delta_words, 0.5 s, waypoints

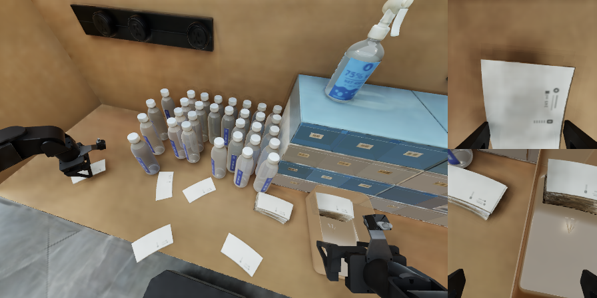R 286 425 51, 1 82 57, 100 0 -2, 94. L -503 529 312, -1 100 0, 56 0 -83, 59. Base. Camera 571, 2 78 62, 100 -3 0

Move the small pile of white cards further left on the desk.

R right 0 tipaway 0 open 1 L left 69 up 9 away 27 tipaway 1 ccw 31 tipright 2 close 5
